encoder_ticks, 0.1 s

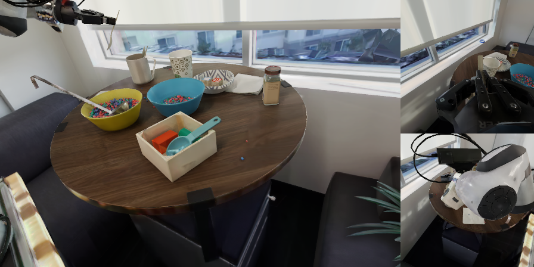R joints 40 8 3 -116 -81 110 -60, 599 259 235, 78 -54 -33, -57 -82 1, 9. Camera 227 -583 354, 51 62 -60, 71 -70 -11
2500,2139,2086,726,1123,3305,1370,9

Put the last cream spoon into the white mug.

2499,2187,2066,721,1009,3270,1455,0
